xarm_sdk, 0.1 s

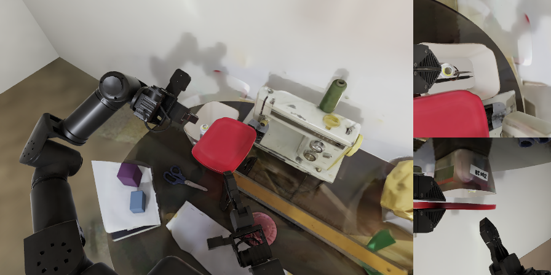R 433 88 156, 71 71 3, -1 -4 100, 11. L 544 288 220, 53 -10 -85, -19 -98 0, 0. Camera 123 -20 899, 46 28 -84, 50 -86 -1
right.set_servo_cartesian([432.6, 88.2, 156.4, 88.2, -1.3, 134.9])
right.set_gripper_position(87)
left.set_servo_cartesian([543.7, 288.3, 220.4, -179.8, -32.3, -10.8])
left.set_gripper_position(0)

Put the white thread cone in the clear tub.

right.set_servo_cartesian([449.0, 116.1, 158.1, 87.5, -1.3, 135.0])
right.set_gripper_position(0)
left.set_servo_cartesian([543.8, 288.2, 220.6, -179.8, -32.3, -10.9])
